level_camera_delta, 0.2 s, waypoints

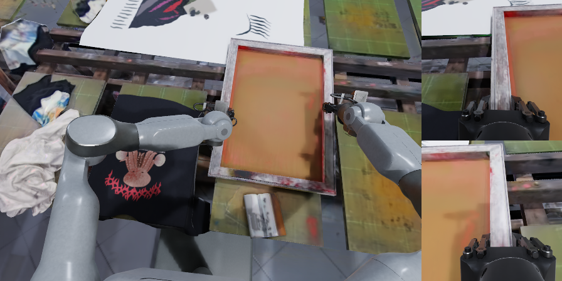R 499 851 561, 11 75 65, 99 0 -16, 41. L 56 853 553, 12 68 72, 98 1 -17, 41. Camera 896, 0 91 43, 100 0 0

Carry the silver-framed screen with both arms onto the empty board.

R500500501500500500522 L500499501500500500521
